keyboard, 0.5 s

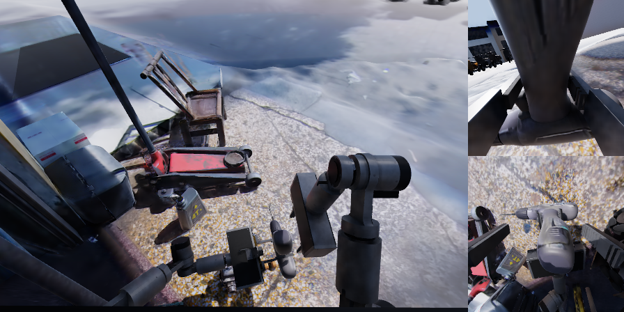R 154 562 279, -1 98 18, 4 18 -98, 86. L 147 676 290, 98 -5 19, 20 27 -94, 43. Base. Camera 939, -1 70 71, 100 2 0

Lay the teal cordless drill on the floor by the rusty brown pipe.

R> d24 r6 w12 L> a33 f6 w16 k1 e1 j3 x43 B 0 0 -0.1
